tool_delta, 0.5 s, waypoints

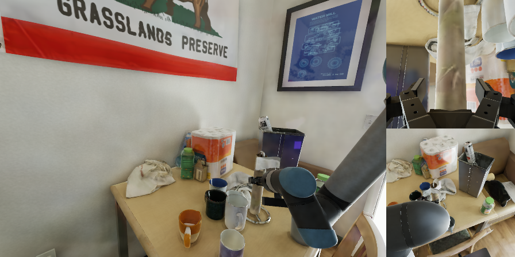R 307 351 629, 9 50 86, -99 0 10, 64. Camera 540, 1 20 98, 100 -4 0

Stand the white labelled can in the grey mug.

R476500479
